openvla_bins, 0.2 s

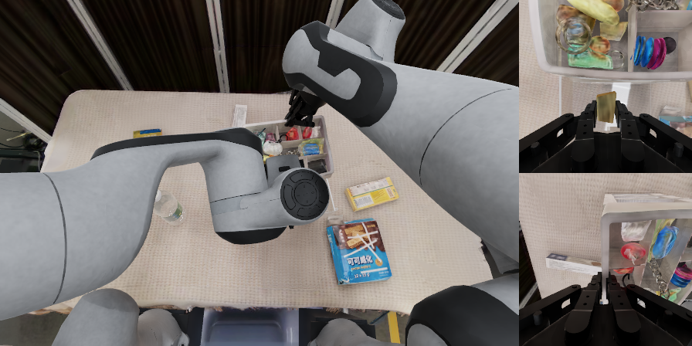R 79 -136 712, -36 38 85, 14 93 -35, 5. L 46 77 699, -5 15 99, 99 -13 7, 24. Camera 849, 1 -37 -93

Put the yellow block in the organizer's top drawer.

128 128 128 128 128 128 0 128 128 128 128 128 128 1
